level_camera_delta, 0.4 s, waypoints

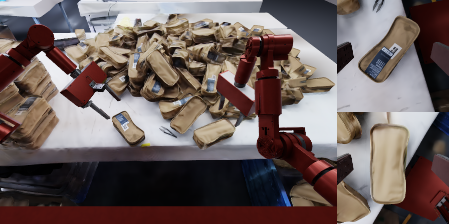R 252 509 425, 9 100 4, 46 -1 -89, 94. L -227 480 442, 52 85 -11, -22 1 -98, 94. Base. Head 0 49. Camera 653, 0 75 66, 100 0 0

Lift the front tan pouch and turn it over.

R500500500 L500500500500500500500 B516504499 E500499
